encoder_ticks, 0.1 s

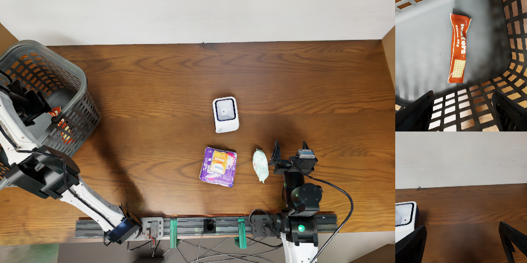R joints -3 0 1 -6 1 0, 242 -261 184, 99 -7 -9, -7 -100 2, 81. L joints 40 126 130 -86 5 4, 355 527 198, 16 3 -99, 59 -81 7, 64. Camera 39 30 944, 32 0 -95, -2 -100 0
2019,2051,2057,1981,2063,2053,81,2499,3483,3531,1067,2105,2093,64

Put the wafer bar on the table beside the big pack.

2019,2051,2057,1981,2063,2053,80,2513,3514,3450,1155,2108,2166,65
